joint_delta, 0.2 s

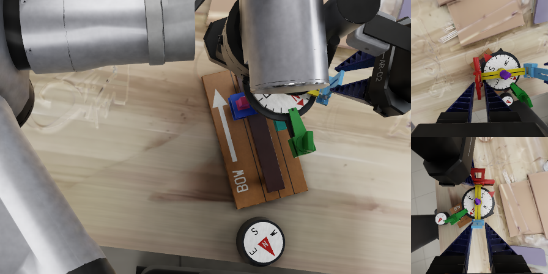R joints -62 -50 46 -114 -81 78 -97, 338 -19 218, 3 49 -87, 98 -19 -8, 30. L joints -71 56 -60 -120 70 87 29, 345 108 191, 20 -8 -98, -32 -95 1, 25. Camera 126 220 847, 17 -10 -98, 9 -99 12

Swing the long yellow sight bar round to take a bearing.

R500500500500500500500499 L499502500500500502501499
